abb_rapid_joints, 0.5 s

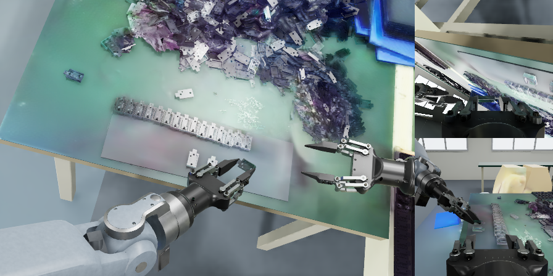R joints -49 22 -15 84 50 24 -52, 393 -218 95, 28 90 -34, 95 -30 0, 53. L joints 18 -47 69 -103 103 17 9, 391 -99 62, 50 -80 -32, 65 59 -48, 36. Camera 152 201 864, 33 -26 -90, -9 -96 25
T_ROB_R: MoveAbsJ [-49.3,21.8,-14.8,83.8,49.6,24.5,-51.8], vmax, fine, tool0;
T_ROB_R: g_MoveTo 53.0;
T_ROB_L: MoveAbsJ [17.6,-47.2,68.6,-102.7,103.0,16.8,8.9], vmax, fine, tool0;
T_ROB_L: g_MoveTo 36.4;

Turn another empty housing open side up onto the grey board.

T_ROB_R: g_MoveTo 53.5;
T_ROB_L: MoveAbsJ [-0.4,-53.6,72.5,-81.1,126.4,8.0,-32.5], vmax, fine, tool0;
T_ROB_L: g_MoveTo 0.0;
